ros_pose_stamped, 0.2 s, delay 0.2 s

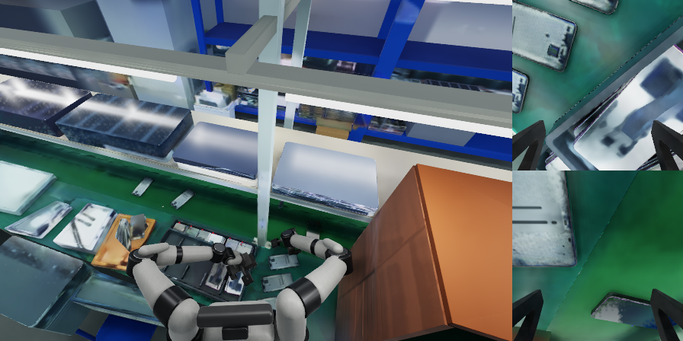R 414 -273 60, 3 -29 -96, 99 10 0, 89. L 265 -5 120, -13 -23 -96, -44 88 -16, 88. Camera -104 -43 1264, 67 -3 -74, -4 -100 0
right_pose: {position: {x: 0.4142, y: -0.2734, z: 0.0598}, orientation: {x: 0.663, y: 0.734, z: -0.097, w: 0.109}}
right_gripper: {position: 0.0886}
left_pose: {position: {x: 0.2652, y: -0.0052, z: 0.1198}, orientation: {x: 0.218, y: -0.967, z: 0.101, w: 0.090}}
left_gripper: {position: 0.0879}

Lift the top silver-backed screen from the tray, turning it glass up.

right_gripper: {position: 0.0900}
left_pose: {position: {x: 0.2721, y: 0.0498, z: 0.1131}, orientation: {x: 0.077, y: -0.993, z: 0.062, w: 0.057}}
left_gripper: {position: 0.0899}
